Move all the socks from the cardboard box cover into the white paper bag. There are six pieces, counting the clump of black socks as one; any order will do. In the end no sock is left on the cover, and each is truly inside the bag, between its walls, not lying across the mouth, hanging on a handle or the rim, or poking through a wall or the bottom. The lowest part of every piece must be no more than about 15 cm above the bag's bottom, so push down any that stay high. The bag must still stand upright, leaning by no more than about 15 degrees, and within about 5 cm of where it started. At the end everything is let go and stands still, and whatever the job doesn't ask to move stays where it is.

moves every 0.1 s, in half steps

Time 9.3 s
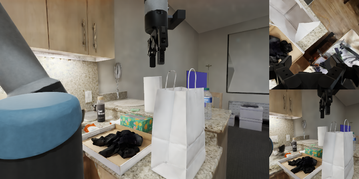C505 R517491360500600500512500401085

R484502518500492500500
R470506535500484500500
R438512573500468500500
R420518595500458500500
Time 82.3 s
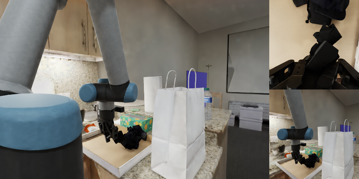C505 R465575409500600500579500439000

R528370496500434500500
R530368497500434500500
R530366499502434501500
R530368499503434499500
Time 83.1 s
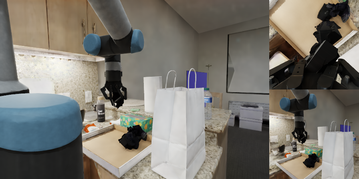C505 R475529406500600499598500517000

R523394499502448501500
R519418500502460501500
R510458501502480501500
R506478502500492500500
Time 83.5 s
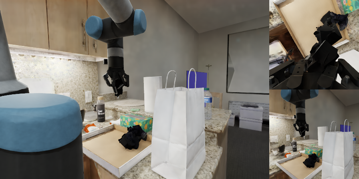C505 R477516406500600500592500539000

R501496503
R501496503
R501498503
R501498503
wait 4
R516484495499498497500
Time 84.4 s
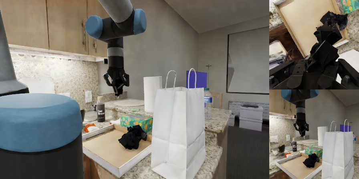C505 R478516406500600500592500539000

R531466489497494495500
R562432475494488492500
R582410467490484491500
R598392459487482488500
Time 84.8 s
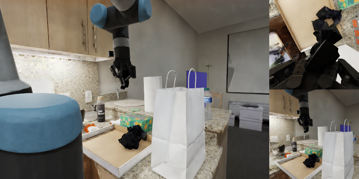C505 R489504402505600495589498546000

R601388458487482488500
R603386457487482488500
R603386457487482490500
R609394454485482489500
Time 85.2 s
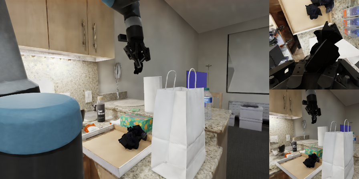C505 R505486395512599489584496554000

R614400452485482489500
R625422447484482491500
R632438445484482491500
R642464441483482493500
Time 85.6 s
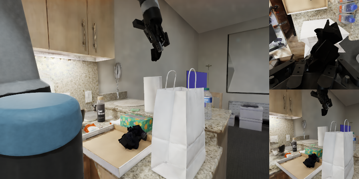C505 R527471386519596481577497564000

R644476440484482491500
R627500447485486493500
R610512457487488494500
R564540476492494498500
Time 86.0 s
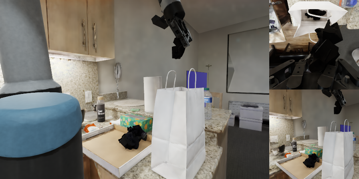C505 R551470376527593474570500572000

R533560487
R504572499
R499568502
R489558509
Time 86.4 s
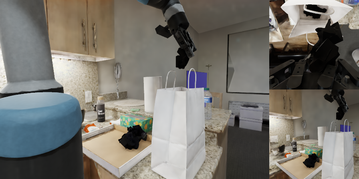C505 R554480376527593474569500572000

R481550515
R475540521
R474536523
R480538519
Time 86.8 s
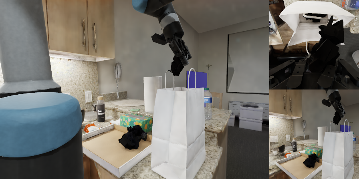C505 R550487380527593474569500572000

R483542514
R498556499502500501500
R507566490503500503500
R516574482510500509500
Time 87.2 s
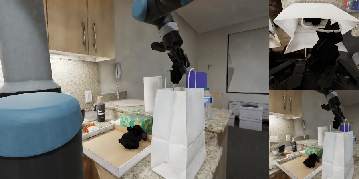C505 R550496380526593476569499572000

R516572482514500517500
R507562492516500517500
R496552501514500515500
R489552507512500514500
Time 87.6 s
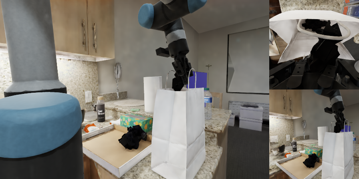C505 R551506379517597484569499572000

R490558505512500514500
R494574506509500511500
R493586508505500506500
R500586506
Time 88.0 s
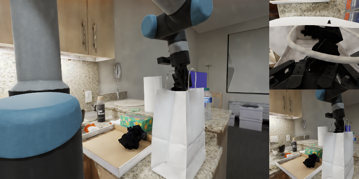C505 R550519381512599490569499572000

R503574503
R504544501
R500522500
R497506497
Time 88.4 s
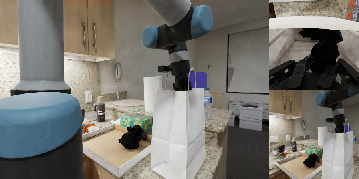C505 R551526381511599489569500572000

R497504497
R497504497
hold
hold
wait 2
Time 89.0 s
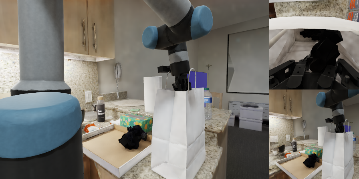C505 R550526381511599489569500572000

R500498500500500500540
R500498500500500500540
R500496500500500500540
R502496501500500500540
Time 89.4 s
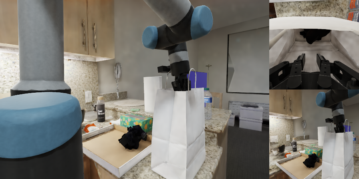C505 R550526381511599489569500572035

R499474504500500500540
R496454505500500500540
R491408510500500500531
R488382513500500500518
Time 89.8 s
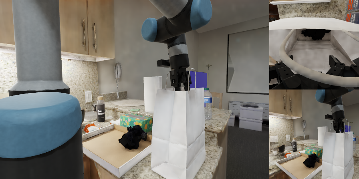C505 R549516382510599489569501572083

R486354519501500498505
R484350518
R476348522
R467352525
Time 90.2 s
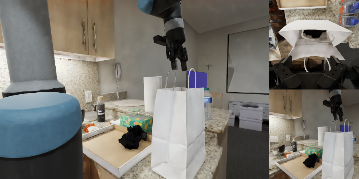C505 R546490385511599489569500572085

R429394541511518493500
R395436553521536486500
R368484562531550482500
R365500565531552482500
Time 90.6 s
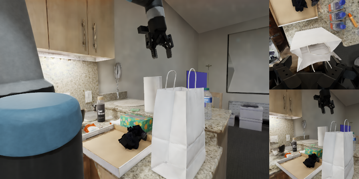C505 R528480394518598498583486555085

R368534560534552485500
R373554559533552487500
R396592545536552490500
R414610540536552490500
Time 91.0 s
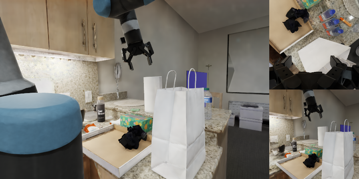C505 R507491404527595512593471521085

R434630530538550493500
R441634528540550493500
R447640523540548498500
R449640524542548499500
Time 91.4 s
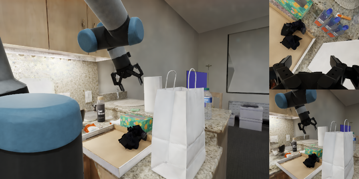C505 R496515409536589526593467483085

R449642524542546500500
R446642525544546501500
R447642523544544505500
R447642523544544505500
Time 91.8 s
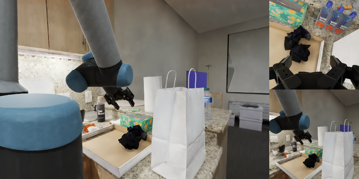C505 R487540413545581538583478450085

R449638522544540507500
R449634522544538507500
R460606515536528507500
R469582511525522506500
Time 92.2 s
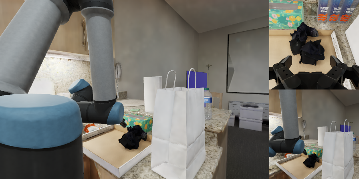C505 R479562417551572547571497429085

R486538506511510504500
R492518504506504502500
hold
hold
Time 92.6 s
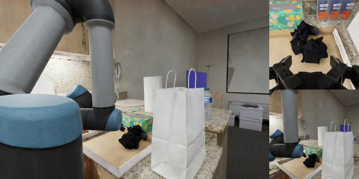C505 R478565417552570549569500427085

hold
hold
R504520499
R509540499
R518570495
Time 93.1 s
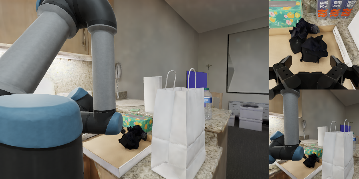C505 R479569417552570549569500427085

R523584494
R529586501
R531574508
R533552516
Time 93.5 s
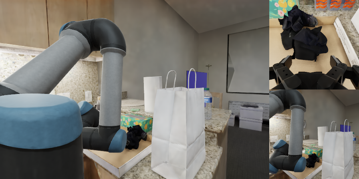C505 R484583417552571549569500427085

R530538520
R529524528
R530520530
R530516530
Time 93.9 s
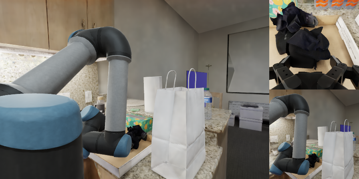C505 R488588421552570549569500427085

R530516526
R518510516
R508506507
hold
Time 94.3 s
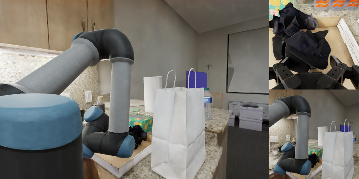C505 R492590424552570549569500427085

hold
hold
hold
hold
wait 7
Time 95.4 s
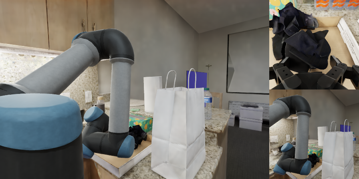C505 R492590424552570549569500427085

R500500500500500500460
R500500500500500500460
R500500500500500500460
R500500500500500500460
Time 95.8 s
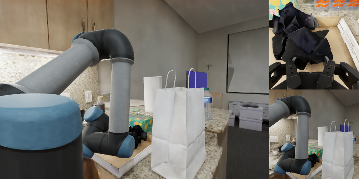C505 R492590424552570549569500427047

R500500500500500500460
R500500500500500500460
R500500500500500500472
R500500500500500500479
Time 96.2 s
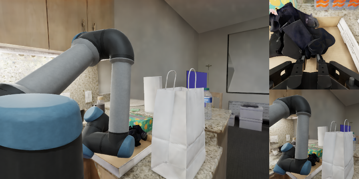C505 R492590424552570549569500427021

R500500500500500500479
R500500500500500500479
hold
hold
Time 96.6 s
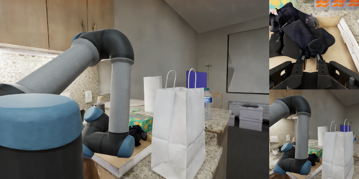C505 R492590424552570549569500427021

hold
hold
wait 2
R503500499500500500540
R503500499500500500540
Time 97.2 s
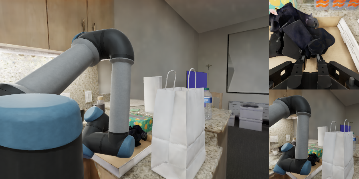C505 R492590424552570549569500427026

R506500495500500500540
R506498495500500500540
R508498494500500500540
R508498494500500500528
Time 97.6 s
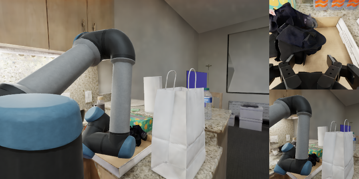C505 R493590424552571549569500427077

R513498504500500500514
R519500514
R524500522
R526498525
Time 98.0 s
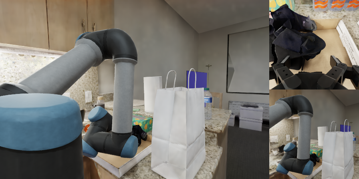C505 R496590426551571548568500427085

R526498525
R525496527
R517496518
R508494509
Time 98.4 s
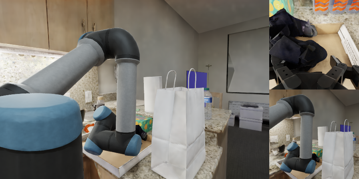C505 R500591429551571548568500427085

R501494503
R501494503
R501496503
R501496503
R502496501
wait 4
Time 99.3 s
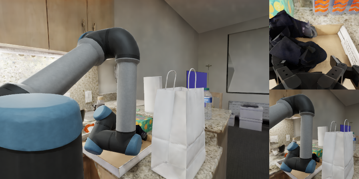C505 R500590430552571549569500427085

R500500500500500500460
R500500500500500500460
R500500500500500500460
R500500500500500500460
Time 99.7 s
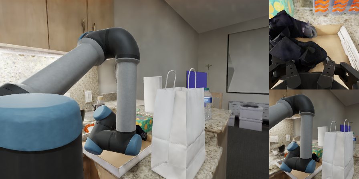C505 R500590430552571549569500427047

R500500500500500500460
R500500500500500500460
R498500499500500500467
R498502499500500500469
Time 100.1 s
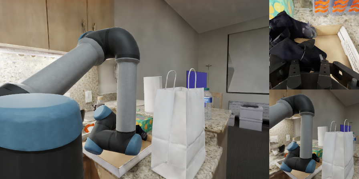C505 R500590430552570549568500427031

R498502499500500500469
R498502499498500499470
hold
hold
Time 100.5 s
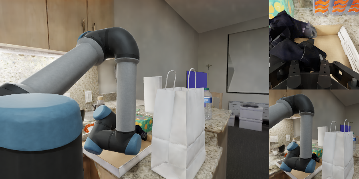C505 R500590430552570548568500427030

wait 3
R494490492
R488478486
R481464480
R480456477
